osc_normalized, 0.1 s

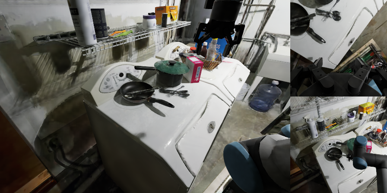R 330 -7 326, 2 -1 -100, -68 -73 0, 85. Camera 89 475 478, 64 -50 -58, -60 -80 2

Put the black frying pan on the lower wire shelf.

[0.043, 0.029, -0.076, -0.022, -0.080, 0.085, -1.00]
